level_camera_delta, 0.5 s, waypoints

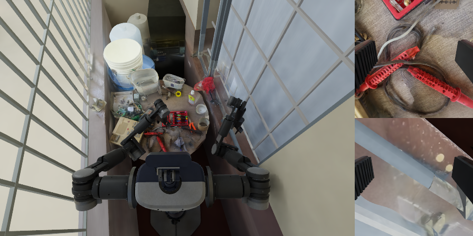R 391 1253 615, 3 100 2, -74 1 67, 74. L -118 1261 660, 1 100 7, 84 3 -54, 74. Camera 1369, -1 87 50, 100 1 0

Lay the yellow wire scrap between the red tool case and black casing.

R500500500 L574543439492531502500
